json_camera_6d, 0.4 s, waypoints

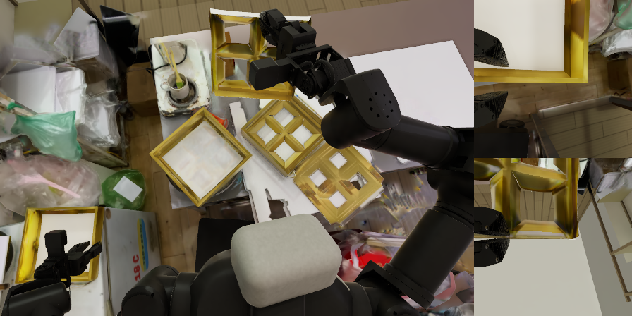R 61 -327 627, -42 -73 54, 3 -61 -79, 2. L -522 312 982, -1 -15 99, 100 -3 0, 34. Camera 1102, 0 -23 -97
{"right": {"position": [0.061, -0.327, 0.627], "rotation": [-0.905, 0.320, -0.280, 0.032, -0.606, -0.795], "gripper": 0.002}, "left": {"position": [-0.522, 0.312, 0.982], "rotation": [-0.025, -0.989, -0.145, 1.000, -0.025, 0.002], "gripper": 0.034}}

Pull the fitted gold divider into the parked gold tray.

{"right": {"position": [0.061, -0.327, 0.627], "rotation": [-0.905, 0.320, -0.280, 0.032, -0.606, -0.795], "gripper": 0.000}, "left": {"position": [-0.523, 0.329, 0.841], "rotation": [-0.024, -0.989, -0.148, 1.000, -0.025, 0.004], "gripper": 0.061}}
